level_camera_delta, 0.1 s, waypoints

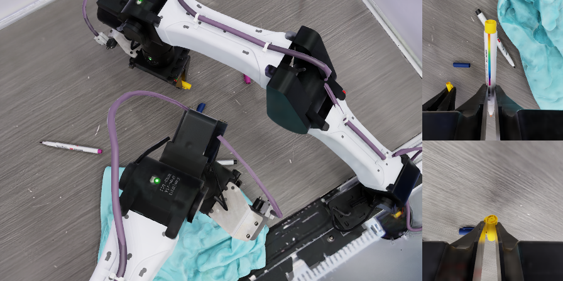R -71 715 269, -6 100 -2, 43 5 90, 13. L -19 619 73, 30 95 11, -53 26 -81, 9. Camera 759, 0 98 19, 100 0 0

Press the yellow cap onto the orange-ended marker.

R489457468468507517487 L500500500500499500491
